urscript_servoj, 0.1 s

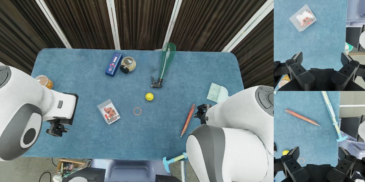R joints 1 -39 0 -153 1 112 44, 328 -242 299, -3 2 -100, -100 -3 3, 85. L joints 1 -41 0 -154 -1 112 45, 322 251 301, -3 -2 -100, -100 -2 3, 85. Camera 243 -11 870, 35 2 -94, 10 -100 1
servoj([0.0195, -0.6885, -0.0049, -2.6737, 0.0169, 1.9564, 0.7647]) # right
rq_move(0) # right
servoj([0.0168, -0.7138, 0.0011, -2.6908, -0.0212, 1.9492, 0.7883]) # left
rq_move(0) # left

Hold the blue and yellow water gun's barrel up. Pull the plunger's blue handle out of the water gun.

servoj([0.0015, -0.6827, -0.0454, -2.7072, -0.0197, 1.9954, 0.6963]) # right
servoj([-0.0221, -0.7474, -0.0734, -2.7437, -0.0781, 1.9719, 0.6850]) # left
